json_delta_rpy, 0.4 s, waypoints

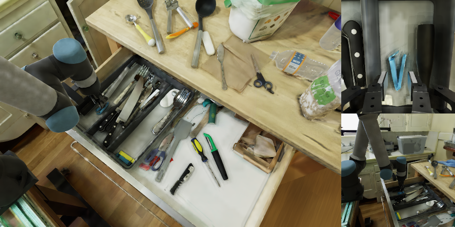R 381 35 -131, 0 0 -100, -2 100 0, 28. Camera 232 -451 612, 35 29 -89, 64 -76 1

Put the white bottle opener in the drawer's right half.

{"arm": {"position": {"x": 0.3, "y": -0.1, "z": 36.2}}}
